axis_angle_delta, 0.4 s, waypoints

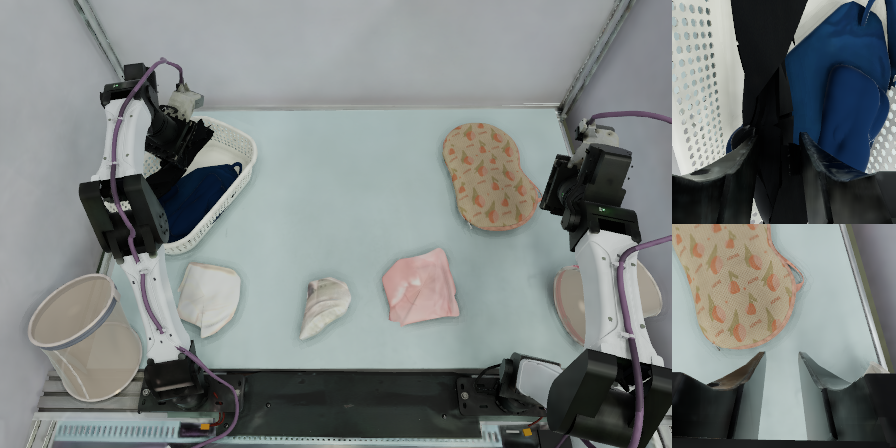R 332 -391 217, 78 -19 -60, -24 -97 0, 28. L 488 397 126, 33 -10 -94, -41 -91 -6, 32. Camera -174 1 963, 51 3 -86, 2 -100 -2

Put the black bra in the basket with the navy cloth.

right position: 0.0 0.0 -0.1; rotation: 0.30 0.67 -0.68 0.5; gripper: 2.8
left position: -0.7 -0.5 0.1; rotation: -0.60 -0.51 -0.62 1.7; gripper: 0.0
